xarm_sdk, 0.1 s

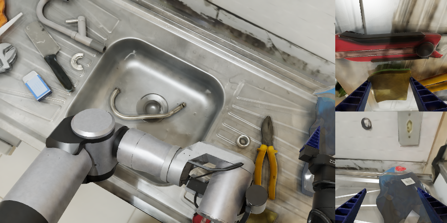R 533 -217 225, 95 15 -28, 15 -99 -4, 103. L 281 -92 126, 1 -21 -98, 100 1 0, 73. Camera 185 45 1029, 25 14 -96, 49 -87 0
right.set_servo_cartesian([533.2, -216.6, 225.3, -172.3, -73.6, 1.2])
right.set_gripper_position(850)
left.set_servo_cartesian([281.0, -92.4, 126.0, 179.7, 12.1, 90.7])
left.set_gripper_position(602)

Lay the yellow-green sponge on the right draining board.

left.set_servo_cartesian([279.7, -92.8, 122.0, 180.0, 11.7, 90.7])
left.set_gripper_position(757)
